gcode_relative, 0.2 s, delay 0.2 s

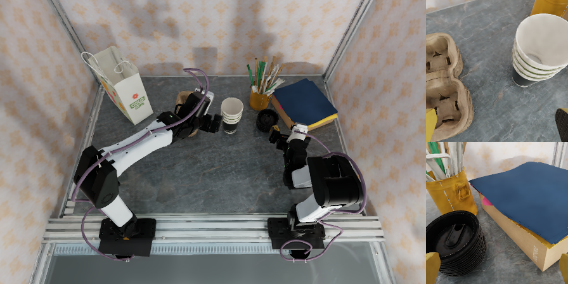R 363 -310 103, 96 -12 -24, -16 -98 -14, 93. L 372 19 199, 68 -28 -68, -38 -92 0, 92. Camera -176 -15 970, 49 1 -87, 0 -100 -1

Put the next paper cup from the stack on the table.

T2 G91 G1 X4.6 Y-11.6 Z-1.0 A0.0 B0.3 C-3.5 S92.3
